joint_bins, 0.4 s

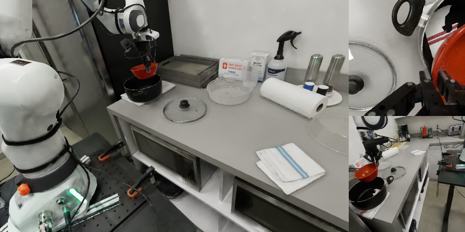R joints 35 34 -3 -98 4 135 48, 585 371 214, 3 7 -100, 33 94 8, 10. Camera 36 -470 562, 52 64 -56, 71 -69 -12

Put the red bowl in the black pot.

135 138 128 145 125 119 138 0
